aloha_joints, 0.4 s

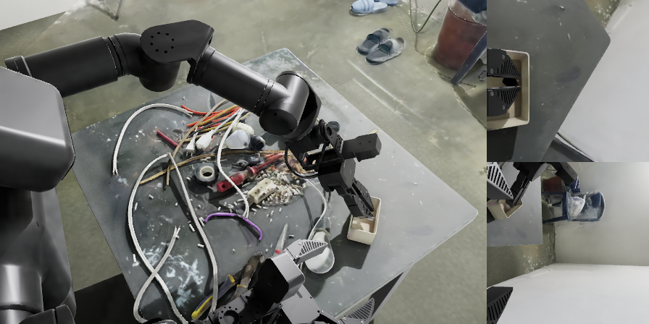R joints 7 -6 -11 -160 -18 73 3, 476 -225 232, 94 16 -29, 16 -99 -2, 108. L joints 87 171 65 -51 105 31 -1, 666 -55 51, 46 -41 -79, -66 -75 1, 13. Camera 183 -428 897, 26 57 -78, 92 -40 1
[1.522, 2.989, 1.133, -0.896, 1.826, 0.534, -0.016, 0.12, 0.127, -0.111, -0.190, -2.787, -0.308, 1.281, 0.055, 1.00]

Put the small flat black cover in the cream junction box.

[1.518, 2.990, 1.131, -0.899, 1.825, 0.535, -0.010, 0.32, 0.127, -0.111, -0.190, -2.787, -0.308, 1.281, 0.055, 1.00]
